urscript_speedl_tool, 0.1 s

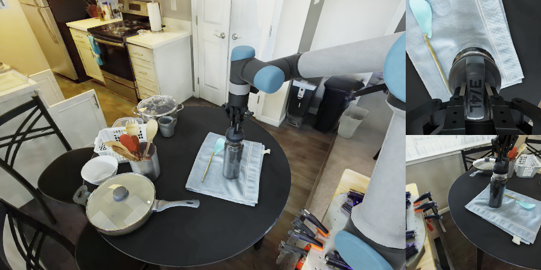R 126 520 689, 0 100 -1, 80 -1 -60, 18. Camera 826, -1 64 77, 100 1 0

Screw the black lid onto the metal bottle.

speedl(in_tool([0.001, -0.001, 0.008, 0.00, 0.00, 0.00]), a=5)
rq_move(254)
